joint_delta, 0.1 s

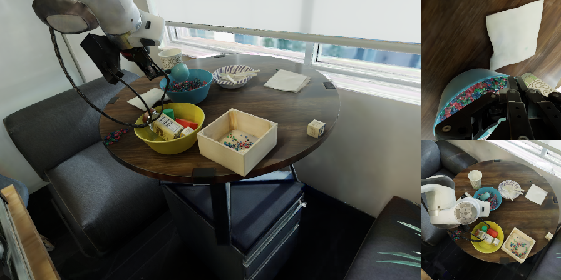R joints 15 -1 -13 -137 55 152 -35, 567 66 119, 38 42 -83, 8 87 48, 5. Camera 230 -574 386, 51 61 -61, 71 -70 -12

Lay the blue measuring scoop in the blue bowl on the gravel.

R509540507509568544435495
